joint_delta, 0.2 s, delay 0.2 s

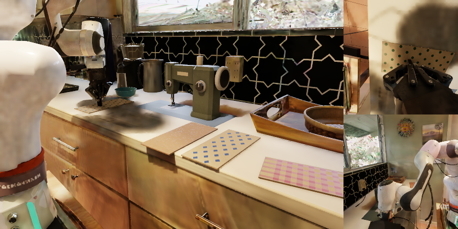R joints 40 19 7 -117 -5 140 124, 417 446 17, 2 4 -100, 96 27 3, 0. Camera -74 -563 293, 65 70 -29, 73 -68 0

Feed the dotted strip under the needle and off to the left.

R570579507597501464576499
